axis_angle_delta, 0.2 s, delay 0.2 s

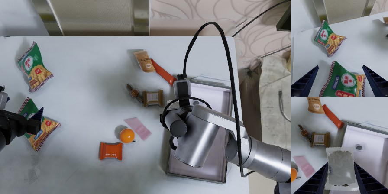R 418 -132 78, 50 6 -87, 11 -99 0, 58. L 431 309 120, 76 -24 -60, -30 -96 0, 103. Camera 133 -31 1027, 33 0 -94, 0 -100 0

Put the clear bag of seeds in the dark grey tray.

right position: -1.0 -5.3 -4.8; rotation: 0.01 -0.02 -1.00 15.7; gripper: 5.4
